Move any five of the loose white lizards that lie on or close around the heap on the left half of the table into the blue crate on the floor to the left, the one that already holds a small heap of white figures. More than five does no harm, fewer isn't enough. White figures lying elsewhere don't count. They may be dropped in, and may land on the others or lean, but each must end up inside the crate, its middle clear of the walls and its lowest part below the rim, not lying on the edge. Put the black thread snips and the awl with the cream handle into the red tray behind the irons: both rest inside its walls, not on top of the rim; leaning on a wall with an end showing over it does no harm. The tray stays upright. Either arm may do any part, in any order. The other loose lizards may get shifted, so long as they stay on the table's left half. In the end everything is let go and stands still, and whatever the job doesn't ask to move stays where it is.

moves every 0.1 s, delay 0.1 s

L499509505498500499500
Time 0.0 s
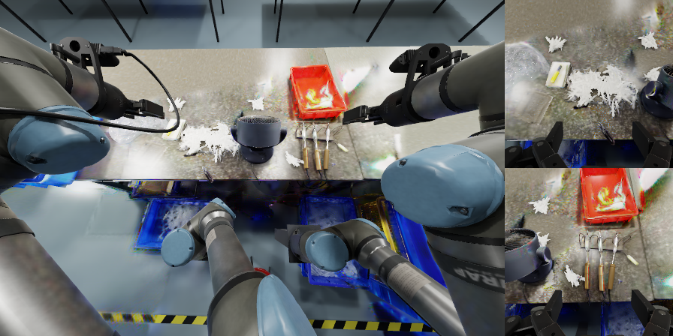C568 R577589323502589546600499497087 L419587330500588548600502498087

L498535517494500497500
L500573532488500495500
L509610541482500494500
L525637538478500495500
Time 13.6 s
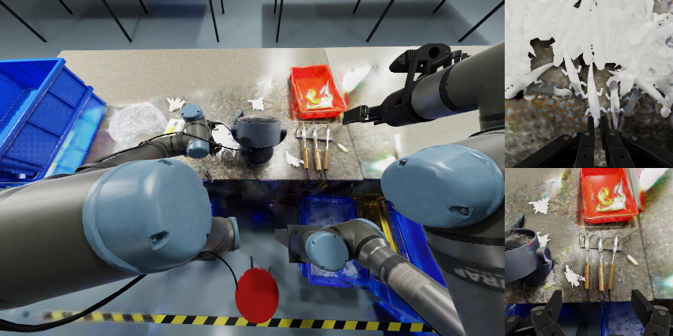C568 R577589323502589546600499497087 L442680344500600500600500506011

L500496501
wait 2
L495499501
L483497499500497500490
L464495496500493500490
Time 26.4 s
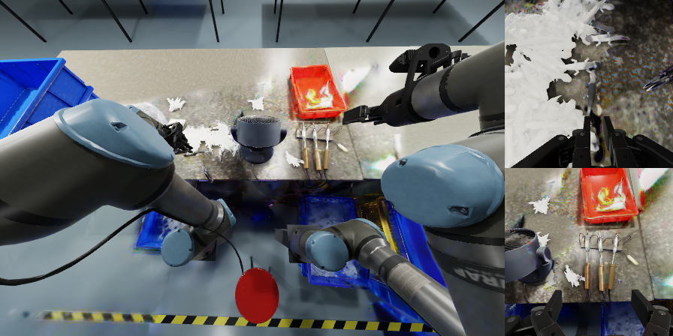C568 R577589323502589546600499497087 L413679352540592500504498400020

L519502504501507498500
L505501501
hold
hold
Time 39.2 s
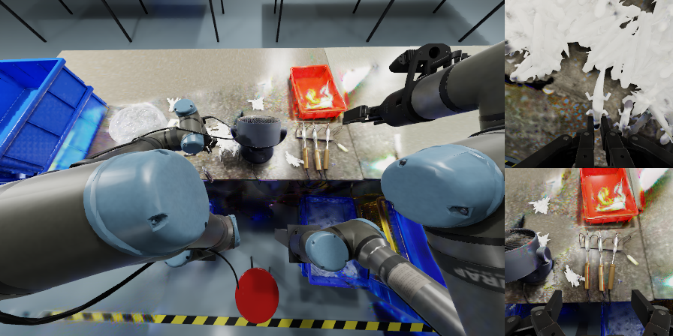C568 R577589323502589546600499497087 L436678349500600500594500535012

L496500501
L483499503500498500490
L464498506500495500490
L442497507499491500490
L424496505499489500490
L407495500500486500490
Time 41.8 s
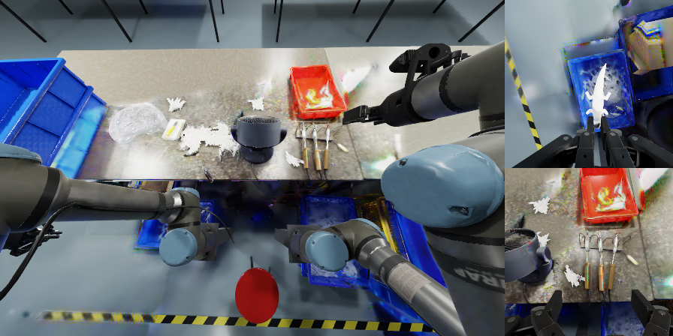C568 R577589323502589546600499497087 L286667243500600500525500597012

L501502499
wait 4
R500500500500500500460 L500499499500500500514
R500500500500500500460 L500498499500500500510
R500500500500500500460 L500497500500500500510
R500500500500500500465 L500496500
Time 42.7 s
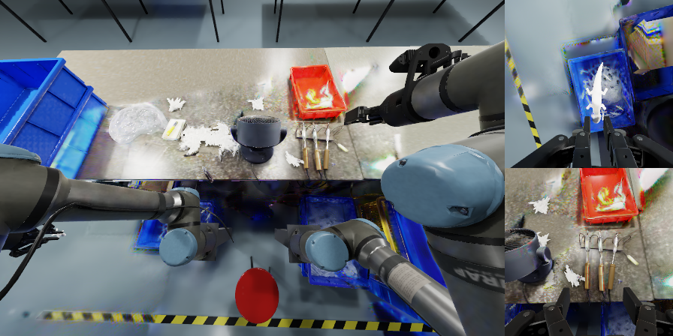C568 R577589323502589546600499497063 L287667243501600500525499597021

R500500500500500500481 L499496500
R500500500500500500489 L499497500
L499498500
L499498500
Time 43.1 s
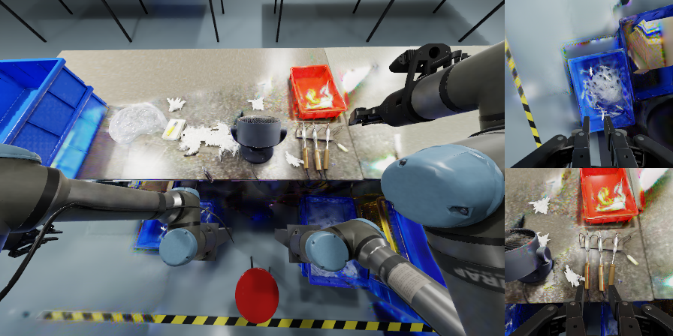C568 R577589323502589546600499497036 L287667243501600500525499597022

L499498500
hold
hold
hold
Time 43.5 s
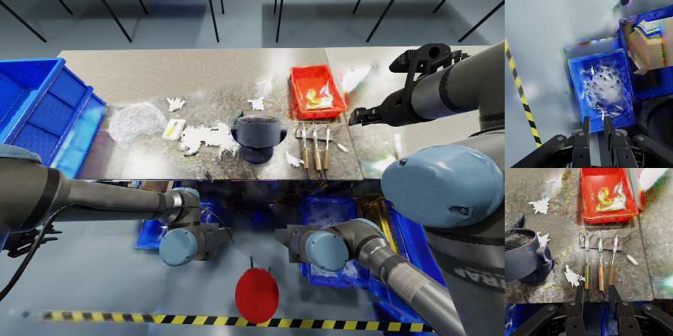C568 R577589323502589546600499497036 L286666243501600500525500597022

R494501502500499500500
R478505509499496500500
R454512517498492501500
R430519521496488501500
R410523519495485501500
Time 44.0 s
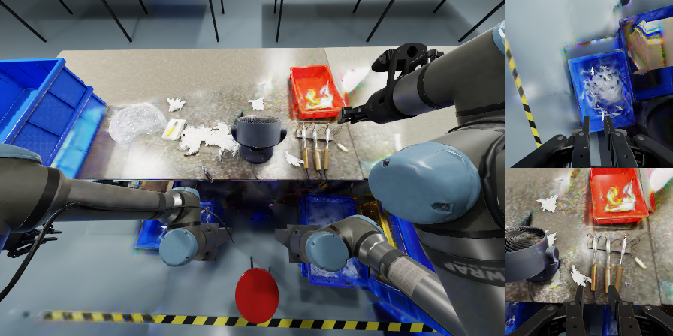C568 R567592327499589545600500503036 L286666243500600500525500597022

R396526512495483500500
R389528502495482500500
R388529490496482499500
R396527481496483499500
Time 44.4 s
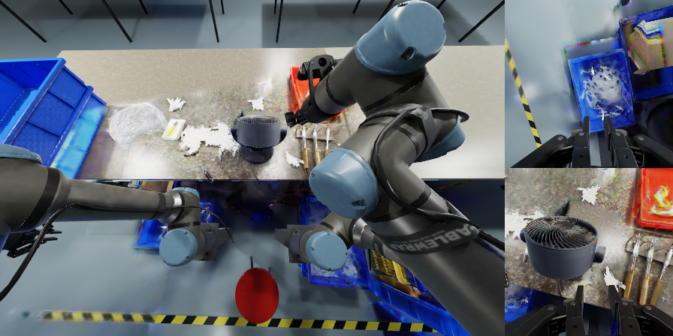C568 R529601331489592538597501525036 L286666243500600500525500597022

R410525475497485499500
R431520475497488499500
R457513481498493499500
R481506491499497499500
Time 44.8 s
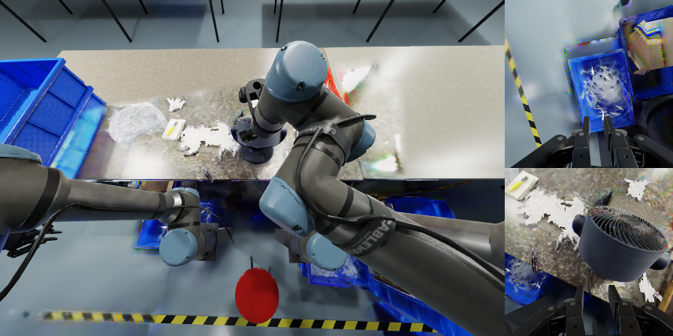C568 R499609323484594532591501542036 L286666243500600500525500597022

R496501499
hold
hold
hold
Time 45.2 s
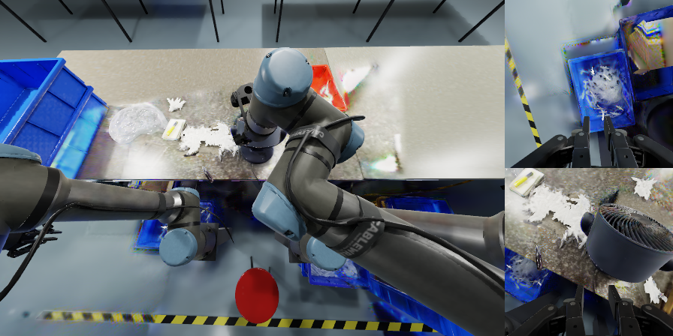C568 R496610322484594531590501543036 L286666243500600500525500597022

hold
R493504501
R476515504500498500500
R452532508500496500500
R431551509499493499500
R417568506498492498500
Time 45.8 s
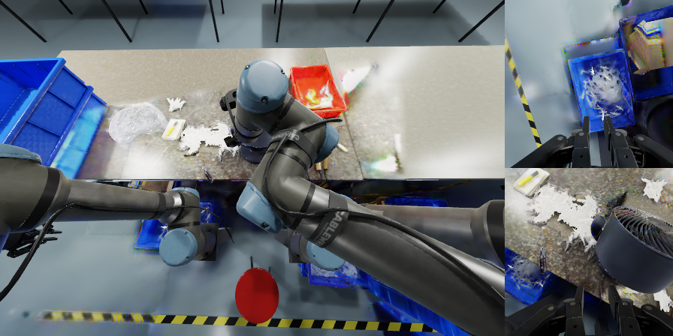C568 R485617324483594531589501546036 L286666243500600500525500597022

R411582500498491498500
R412592492498490498500
R421596485498490499500
R432594480498491498500
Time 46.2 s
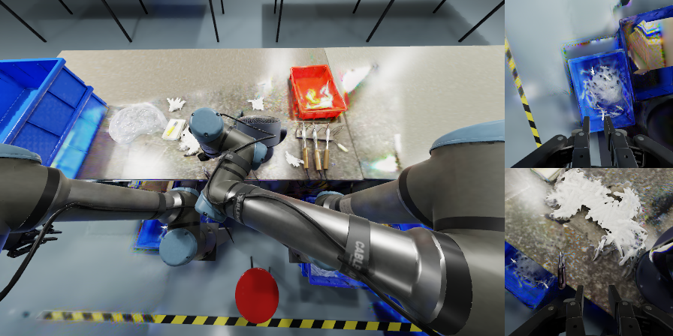C568 R453646324482595526583500556036 L286666243500600500525500597022

R448585478498492498500
R463568480499494498500
R478543486499496500500
R491520493
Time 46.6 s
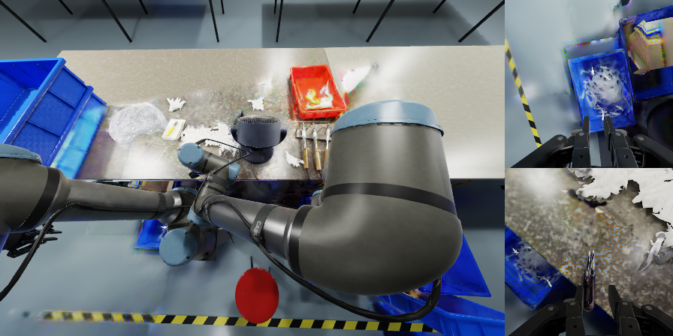C568 R435675317482596523577500563036 L286666243500600500525500597022

R498506498
hold
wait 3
R501506499
R502512499500499500500
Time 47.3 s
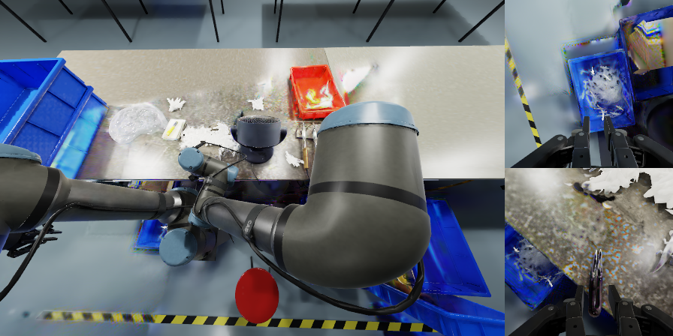C568 R434678316481596522577500564036 L286666243500600500525500597022

R502517500
R502517500
R502517501500499500500
R502511500
